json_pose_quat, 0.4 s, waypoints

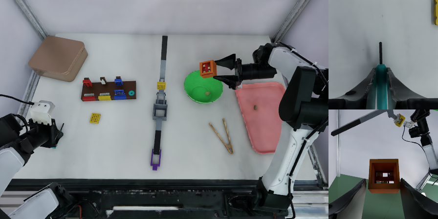R 426 -192 166, 8 96 -27, -96 0 -27, 46. L 243 387 33, 70 -12 -70, -17 -99 0, 14. Camera 1 4 715, 44 -2 -90, 0 -100 2
{"right": {"position": [0.426, -0.192, 0.166], "rotation": [0.500, -0.618, 0.502, 0.342], "gripper": 0.046}, "left": {"position": [0.243, 0.387, 0.033], "rotation": [0.031, 0.919, -0.080, 0.386], "gripper": 0.014}}

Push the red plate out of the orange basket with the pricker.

{"right": {"position": [0.394, -0.170, 0.183], "rotation": [0.417, -0.714, 0.473, 0.304], "gripper": 0.032}, "left": {"position": [0.281, 0.322, 0.074], "rotation": [0.029, 0.850, -0.342, 0.399], "gripper": 0.000}}
